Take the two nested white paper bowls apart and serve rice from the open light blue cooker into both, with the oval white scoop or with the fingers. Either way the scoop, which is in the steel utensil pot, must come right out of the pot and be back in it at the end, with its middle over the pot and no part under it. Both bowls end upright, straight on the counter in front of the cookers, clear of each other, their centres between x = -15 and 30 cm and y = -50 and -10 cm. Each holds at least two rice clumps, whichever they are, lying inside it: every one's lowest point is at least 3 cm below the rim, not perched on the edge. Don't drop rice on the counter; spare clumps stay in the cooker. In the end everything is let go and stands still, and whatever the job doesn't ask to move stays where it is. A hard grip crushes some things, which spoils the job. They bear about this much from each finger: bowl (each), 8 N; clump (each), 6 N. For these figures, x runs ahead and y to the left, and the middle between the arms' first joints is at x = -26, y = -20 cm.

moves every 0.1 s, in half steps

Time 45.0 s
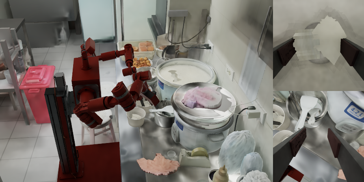C534 R530767595540587529558500419042e489694507 L518816660528595488461500408066e484730734

L498500500500502500522
L500500500500500500522
L500500500500500500508
hold
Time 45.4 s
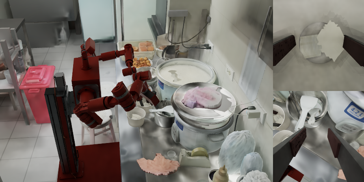C534 R530767595540587529558500419042e489694507 L518816660528595488461500408088e484730734

hold
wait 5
L504482499e500496500
L511436495500498498500e498484500
L511388495e496472497
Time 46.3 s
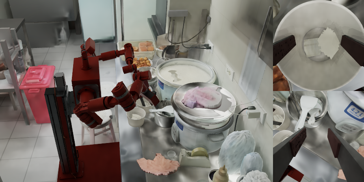C534 R530767595540587529558500419042e489694507 L520806659529595488461500408088e484728734

L500370500e496468499
L490382503500500502500e496472497
L488424502e496482497
L494472501e498492500
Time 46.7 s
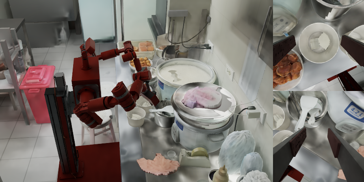C534 R530767595540587529558500419042e489694507 L519785659529595487461500408088e483723734

L498496500
hold
hold
hold
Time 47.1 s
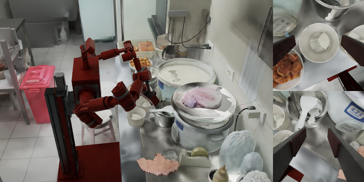C534 R530767595540587529558500419042e489694507 L519785659529595488461500408088e483722734

hold
hold
hold
hold
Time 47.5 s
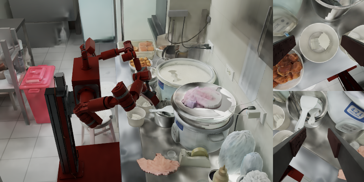C534 R530767595540587529558500419042e489694507 L519785659529595488461500408088e483722734

hold
hold
hold
hold
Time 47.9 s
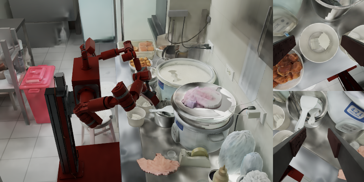C534 R530767595540587529558500419042e489694507 L519785659529595488461500408088e483722734

done
